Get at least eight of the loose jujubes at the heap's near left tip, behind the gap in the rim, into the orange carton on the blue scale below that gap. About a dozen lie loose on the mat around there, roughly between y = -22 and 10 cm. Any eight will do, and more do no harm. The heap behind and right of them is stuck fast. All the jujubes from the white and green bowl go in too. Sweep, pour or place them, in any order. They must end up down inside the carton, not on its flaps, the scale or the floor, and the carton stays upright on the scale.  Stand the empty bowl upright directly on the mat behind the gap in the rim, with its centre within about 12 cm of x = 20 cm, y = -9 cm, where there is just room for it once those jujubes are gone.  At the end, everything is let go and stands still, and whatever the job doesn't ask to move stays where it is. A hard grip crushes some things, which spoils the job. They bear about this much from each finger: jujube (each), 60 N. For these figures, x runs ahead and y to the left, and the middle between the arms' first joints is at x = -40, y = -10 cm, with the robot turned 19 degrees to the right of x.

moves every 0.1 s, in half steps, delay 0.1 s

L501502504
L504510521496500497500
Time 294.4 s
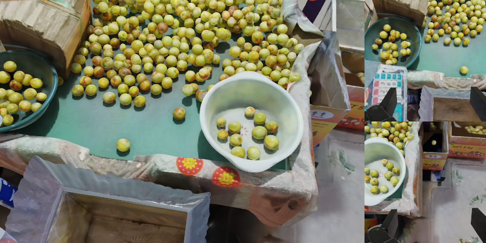C560 R601590296505589546599500490088 L419586312503587549600502491088

L508524544491502492500
L517538569486502489500
L529554589482502488500
L550574608478502489500
L572596622473502491500
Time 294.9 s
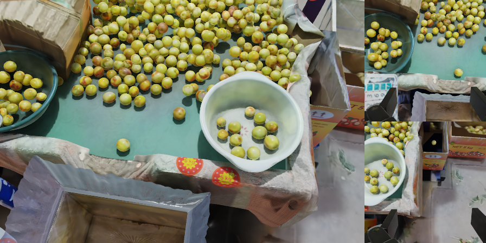C560 R601590296505589546599500490088 L424596328510592539599493490088

L599618628471502494500
L626640627470502498500
L653662614471502500500
L673678597473502505500
L686686571476502508500
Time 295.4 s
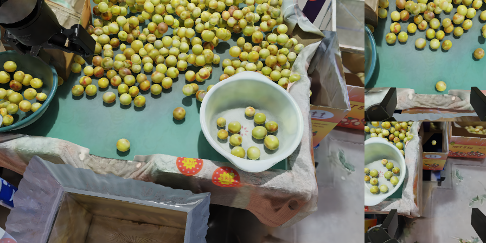C560 R601590296505589546599500490088 L454629355512598516599489491088

L688688547477504512500
L683682522481502513500
L665668502485502513500
L637642486489502512500
L603610482492502509500
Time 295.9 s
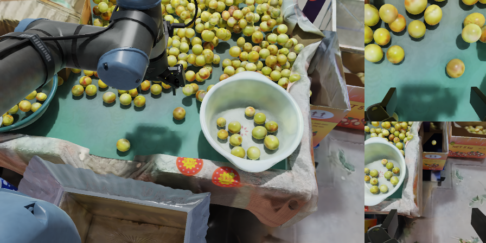C560 R601590296505589546599500490088 L493669359502600502599498490088

L564568488497502506500
L527530495
L506506501
hold
hold
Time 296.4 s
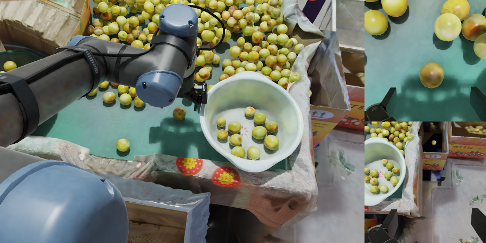C560 R601590296505589546599500490088 L501678358500600500599500489088

hold
L500500502500500500470
L500500502500500500470
L500500500500500502472
L500500500500500502489
hold
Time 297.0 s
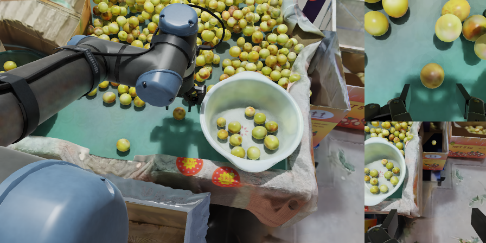C560 R601590296505589546599500490088 L501678358499600500599501489058

hold
hold
L500516500496504489500
L504548503490516467500
L503570507490526449500
L502558509493524452500
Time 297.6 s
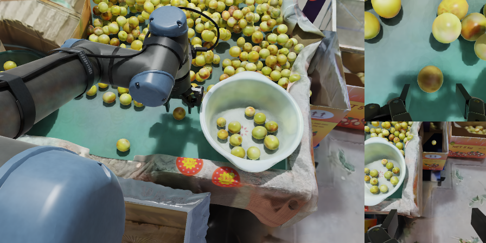C560 R601590296505589546599500490088 L502686359520598494596479479058

L499528504499512475500
L500508502499502494500
hold
hold
hold
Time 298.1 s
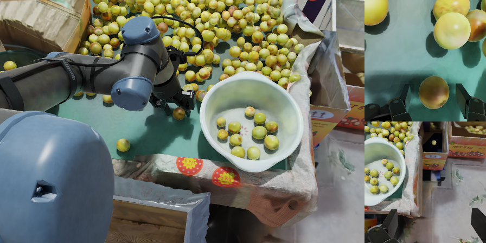C560 R601590296505589546599500490088 L502688359527596493593472477058

hold
L500498498500500500460
L500498500500500500460
L500500500500500500460
L500500500500500500461
L500500500500500500464
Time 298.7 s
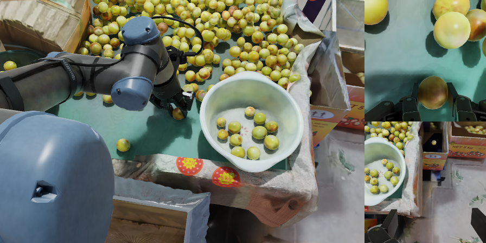C560 R601590296505589546599500490088 L502688359527596493593472477036

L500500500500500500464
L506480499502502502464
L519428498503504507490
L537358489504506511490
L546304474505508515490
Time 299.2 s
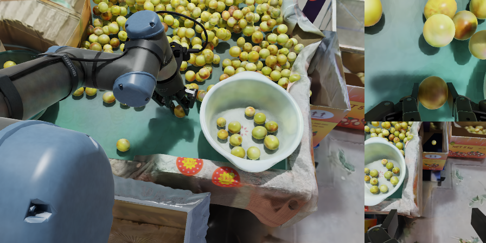C560 R601590296505589546599500490088 L505677358523597493594476474035

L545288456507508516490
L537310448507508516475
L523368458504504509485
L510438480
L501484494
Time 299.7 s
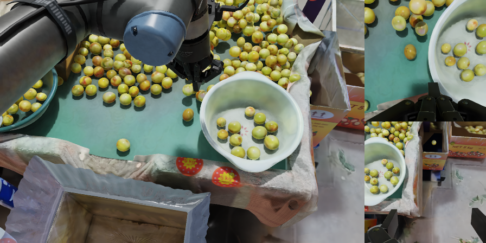C560 R601590296505589546599500490088 L512641350514599496594486469000

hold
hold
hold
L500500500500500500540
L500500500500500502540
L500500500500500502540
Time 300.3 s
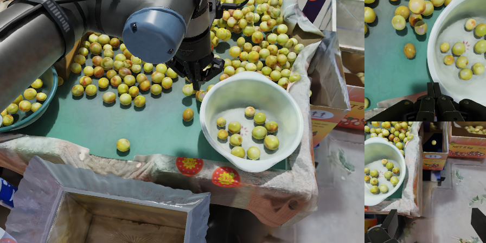C560 R601590296505589546599500490088 L512640350513599496594486469022

L500500500500500500540
L500502500500500500530
L500502500500500500517
hold
hold
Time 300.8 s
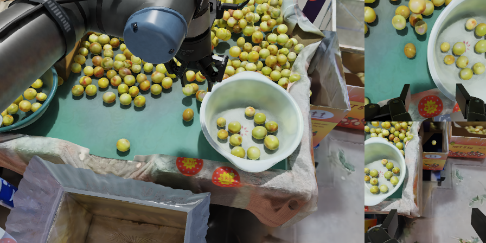C560 R601590296505589546599500490088 L512640350513599496594486469058

hold
L500502502500502500500
L497508504502508498500
L495520507503516494500
L492530511505524493500
L491538513506532491500
L489546514508538491500
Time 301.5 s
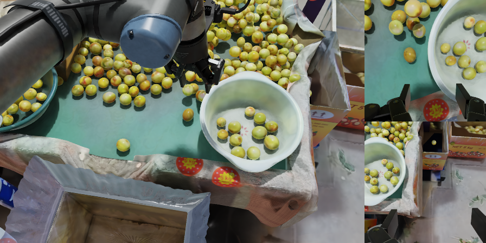C560 R601590296505589546599500490088 L511646352517598497587484453058

L487552516510544490500
L485556515513546488500
L485558513513550486500
L483558513515550487500
L481556513517552487500
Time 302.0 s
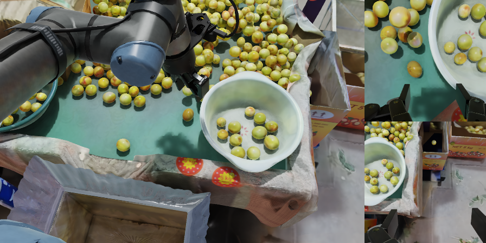C560 R601590296505589546599500490088 L508658355526596499561483422058

L482554511518550489500
L482552507518548489500
L483548505518544489500
L483542503518540491500
L485536501516534493500
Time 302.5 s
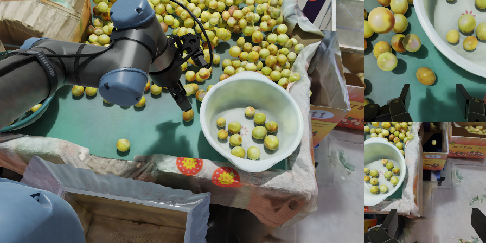C560 R601590296505589546599500490088 L504669357534594503528493404058

L490528500513528494500
L492522500509522496500
L494514501507514497500
L496508499502506498500
hold
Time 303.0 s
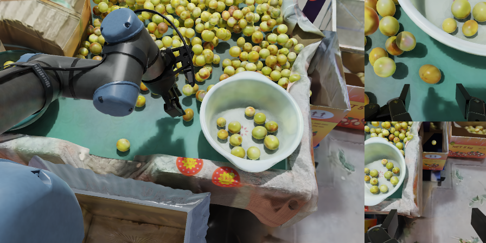C560 R601590296505589546599500490088 L503673357537593504515498401058

hold
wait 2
L512534502
L537596507
L548622505
L530580502
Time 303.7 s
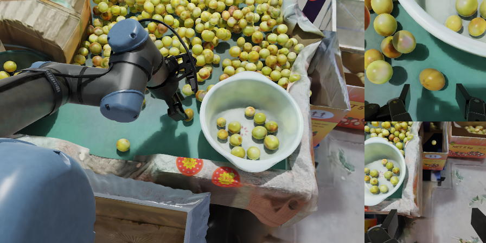C560 R601590296505589546599500490088 L508686358537593503515498401058

L508524500
hold
hold
hold
L500498500502500500460
L500498500502500500460
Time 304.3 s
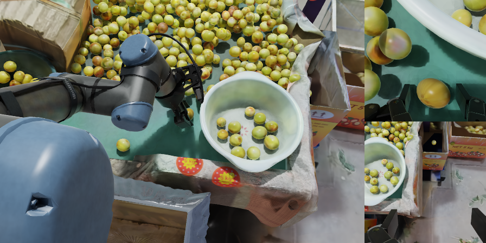C560 R601590296505589546599500490088 L509689358537593504515498401048

L500500500502500500460
L500500500500500500461
L500500500500500500464
L500500498500500500464
L500500500500500500464
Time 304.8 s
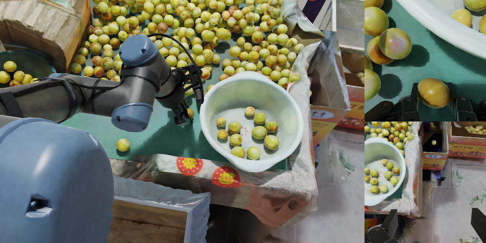C560 R601590296505589546599500490088 L509689358537593504515498401037

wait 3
L501490504500498502490
L504462511495492505490
L504420519492484509490
L506378522489476512490
L505350515491472517490
L503330505490470518490
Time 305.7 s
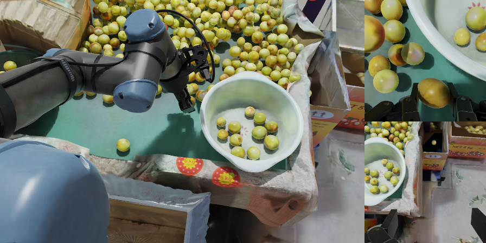C560 R601590296505589546599500490088 L510670361529596502528493404037

L499326494490470518490
L495338483493472515490
L496368479495478513490
L496414481498486508490
L498460491499494504490
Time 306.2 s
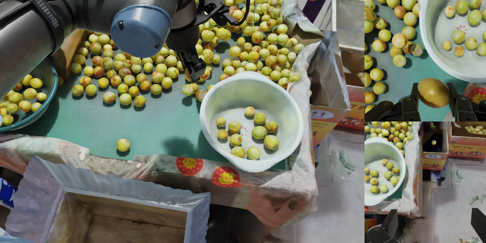C560 R601590296505589546599500490088 L509637358517598502547493412037

L498490498
hold
hold
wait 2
L524524505497500504490
L584586508496496509490
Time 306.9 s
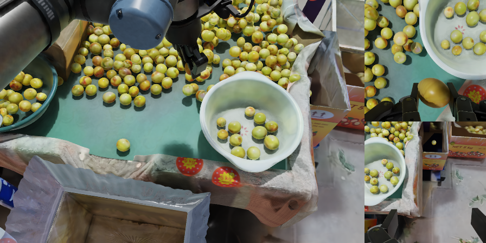C560 R601590296505589546599500490088 L510636358517599502548493413037

L657668502494492519490
L702724480495490524490
L634654480497494518490
L614636467499496514490
L583598471502496511490
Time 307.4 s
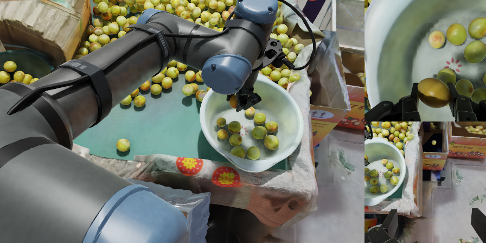C560 R601590296505589546599500490088 L541670356503600499553497415037

L569584473502498509490
L515522495
hold
hold
hold
L500502500500500500514
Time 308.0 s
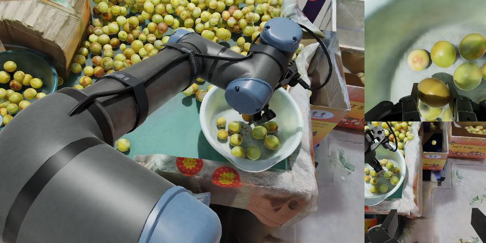C560 R601590296505589546599500490088 L550681352499600500554500416037

L500500500500500500506
L500500500500500500506
hold
hold
hold
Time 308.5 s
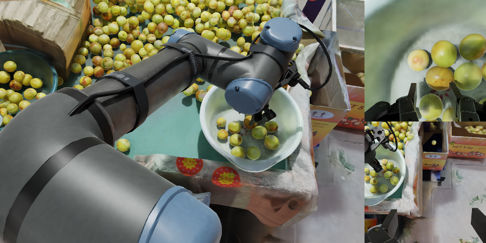C560 R601590296505589546599500490088 L550681352500600500554500416043

hold
L482480507500490500500
L440430523500468500500
L387368537500442500500
L352332536500428498500
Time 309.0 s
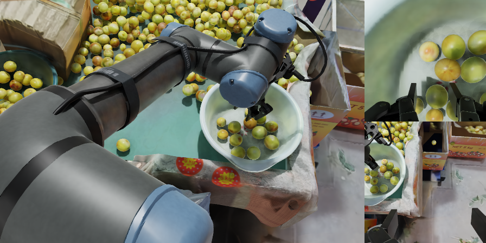C560 R601590296505589546599500490088 L536666357499600500572500431043

L355340522500430498500
L396388508500448498500
L453446501500474500500
L488486500500494500500
hold
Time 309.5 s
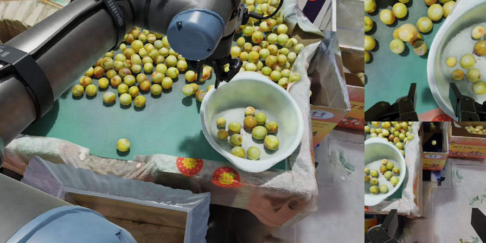C560 R601590296505589546599500490088 L520648359500600500589500454043

hold
hold
L486512507500492500500
L449546529500470500500
L401592550500444500500
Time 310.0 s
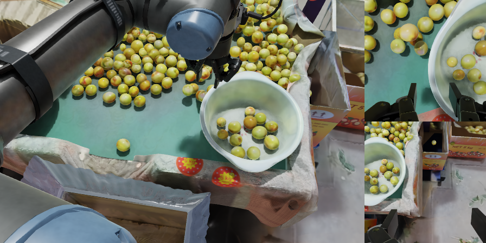C560 R601590296505589546599500490088 L514653362500600500593500464043

L362626559500424500500
L350632550500418500500
L363614534500426500500
L405578518500450500500
L456536506500478500500
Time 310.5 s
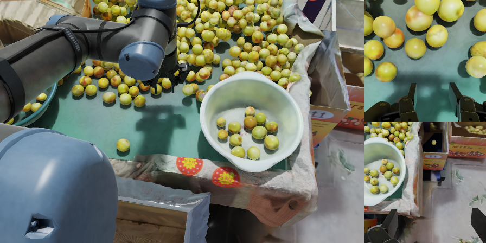C560 R601590296505589546599500490088 L486677371500600500599500516043

L490510500
hold
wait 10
L497524518500506500500
L491570547500518500500
L488588559500522500500
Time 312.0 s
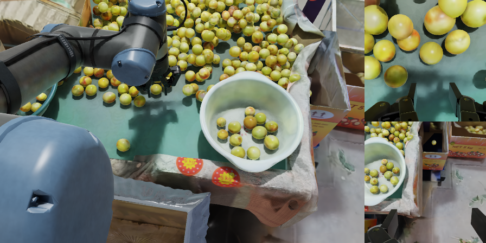C560 R601590296505589546599500490088 L485682374500600500599500513043

L491558537500514500500
L497516514
L499498504
hold
hold
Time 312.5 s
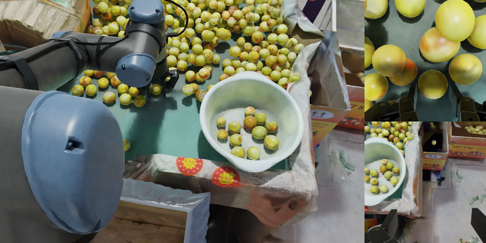C560 R601590296505589546599500490088 L484689378500600500600500506043

hold
L500500502500500500460
L500500502500500500460
L500500502500500500460
L500500500500500500468
L500500500500500500468
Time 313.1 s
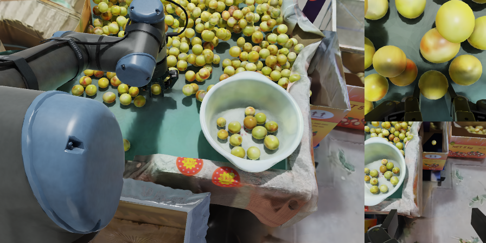C560 R601590296505589546599500490088 L484689378500600500600500507032

L500500500500500500468
L523474484
L579410440500506500490
L642334379500512500490
L668290327500516500490
L607362378500510500490
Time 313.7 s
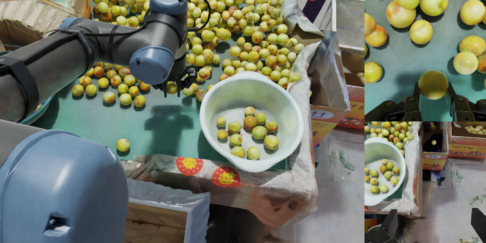C560 R601590296505589546599500490088 L505665360500600499600500501032

L580384383500508500490
L552422410500506500490
L543432425
L510484480
hold
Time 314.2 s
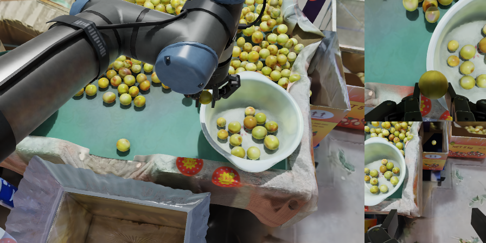C560 R601590296505589546599500490088 L517648342500600500600500496032

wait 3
L518514512
L561556541500496500490
L615614569500494500490
L648660576500492500490
L643668561500492500490
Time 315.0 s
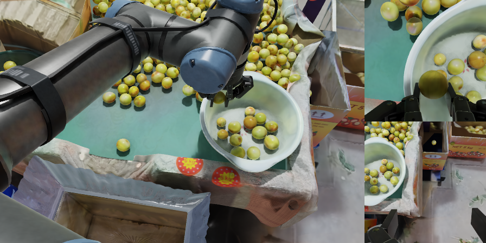C560 R601590296505589546599500490088 L537669354500600500600500500032

L603628537500494500490
L548564514
L514516503
hold
hold
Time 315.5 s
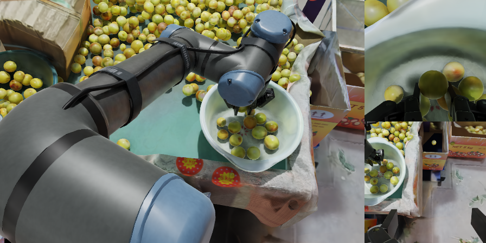C560 R601590296505589546599500490088 L546681357500600500600500502032

hold
L500500500500500500519
L500500500500500502519
L500502500500500502519
L500502500500500500511
hold
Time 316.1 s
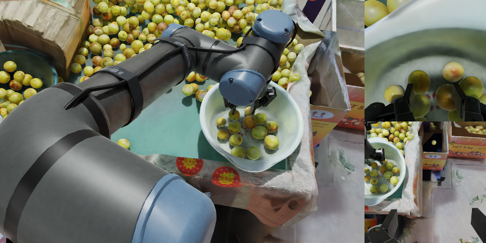C560 R601590296505589546599500490088 L547681357500600500600500502051

hold
hold
hold
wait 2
L479462502500492500500
L431384499500476500500
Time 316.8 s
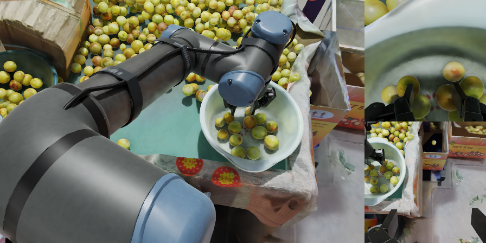C560 R601590296505589546599500490088 L546680357500600500600500503051

L386318488500462500500
L392336481500464500500
L442416485500480500500
L485482495
L500504498
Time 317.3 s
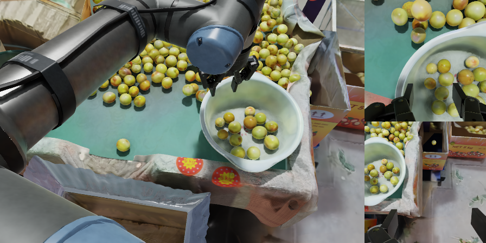C560 R601590296505589546599500490088 L529653355500600500597500523051

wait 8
L468516516500492500500
L385554555500466500500
L281598587500438500500
L216620587500420500500
L309576548500446500500
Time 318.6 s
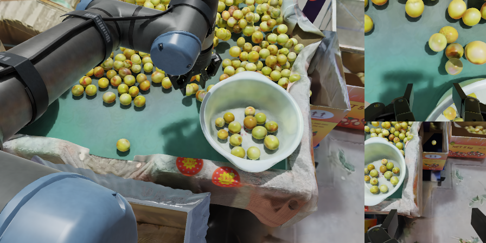C560 R601590296505589546599500490088 L491670368500600499582501557051

L336560525500452500500
L384542512502466500500
L403534507500474500500
L477504502502494500500
L500496502
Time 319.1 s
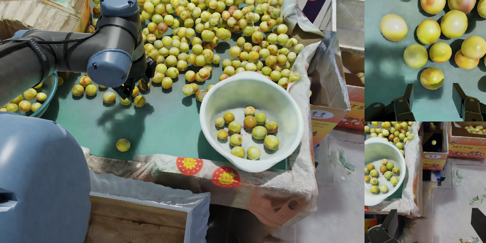C560 R601590296505589546599500490088 L472678370500600499570501572051

L500496502
hold
hold
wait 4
L500526502500502500500
L502572502500506500500
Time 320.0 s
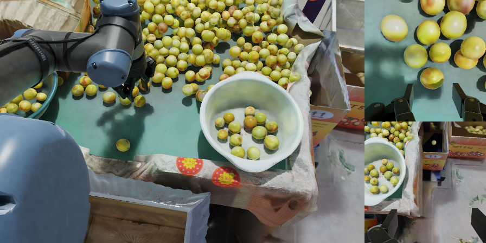C560 R601590296505589546599500490088 L472678370500600500570500572051

L502590500498508500500
L502560498
L502520498
hold
hold
